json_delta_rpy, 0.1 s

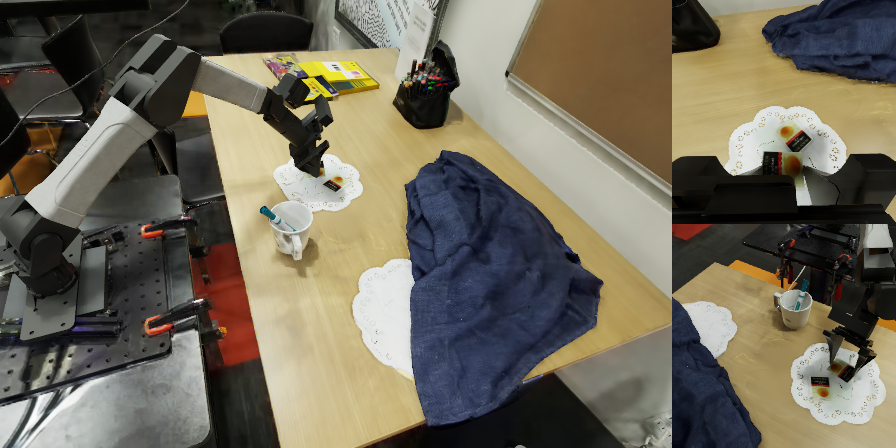R 544 254 50, 70 -11 -71, -20 -98 -4, 60. Camera 264 -476 650, 31 62 -72, 93 -37 9

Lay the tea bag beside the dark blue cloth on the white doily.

{"arm": {"position": {"x": -2.4, "y": 1.2, "z": -5.9}, "rotation": {"roll": -0.4, "pitch": 0.3, "yaw": 0.1}, "grip": 0.65}}
